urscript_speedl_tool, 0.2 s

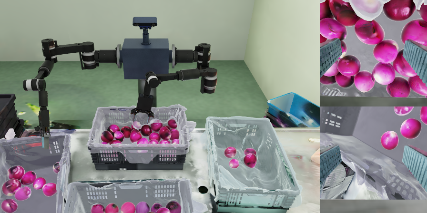R -618 1044 1128, 6 80 -60, -49 54 68, 82. L -128 1134 1475, -20 98 -3, 98 20 2, 82. Base. Camera 1321, 0 56 83, 100 0 0

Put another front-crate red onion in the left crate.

speedl(in_tool([0.000, 0.000, 0.000, 0.00, 0.00, 0.00]), a=5) # right
rq_move(0) # right
speedl(in_tool([-0.015, 0.005, 0.099, -0.01, -0.02, -0.03]), a=5) # left
rq_move(1) # left
set_base([0.000, 0.000, -0.01])
